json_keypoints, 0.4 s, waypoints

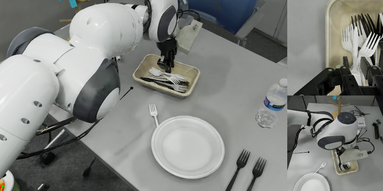R 801 127 58, 12 -8 -99, -96 -27 -10, 27. Camera 107 -338 841, 50 43 -75, 65 -76 0
{"arm": {"points": [786.4, 135.8, 176.4, 823.9, 133.1, 60.0, 779.0, 120.4, 55.3]}}

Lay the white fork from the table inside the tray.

{"arm": {"points": [750.4, 116.3, 242.8, 784.3, 111.0, 125.5, 738.0, 107.1, 121.5]}}
